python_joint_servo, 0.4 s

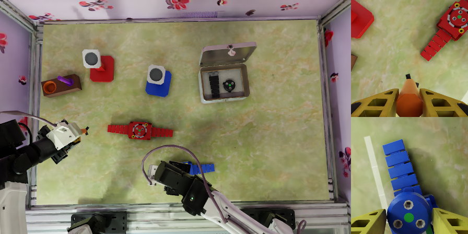R joints 60 103 67 -35 -8 -16, 177 43 58, 3 34 -94, 98 -20 -4, 42. L joints 21 86 69 -57 31 72, 327 334 166, 40 -38 -83, -80 -58 -12, 18. Camera 307 20 862, 9 0 -100, -2 -100 0
right.servo_j([1.040, 1.790, 1.166, -0.618, -0.138, -0.278])
right.gripper.move(0.042)
left.servo_j([0.364, 1.502, 1.209, -0.994, 0.533, 1.265])
left.gripper.move(0.018)

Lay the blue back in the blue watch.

right.servo_j([1.022, 1.586, 0.984, -0.549, -0.048, -0.093])
right.gripper.move(0.027)
left.gripper.move(0.003)
